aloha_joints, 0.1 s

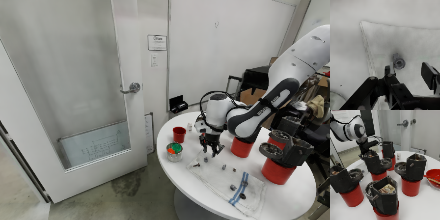R joints 4 66 14 -86 -33 147 -60, 620 194 64, -1 -8 -100, -99 -12 2, 40. Camera 333 716 607, 71 -53 -46, -59 -81 2
[0.076, 1.156, 0.249, -1.509, -0.570, 2.567, -1.042, 0.48]

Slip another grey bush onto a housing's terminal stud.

[0.007, 1.204, 0.307, -1.489, -0.549, 2.623, -1.123, 0.48]
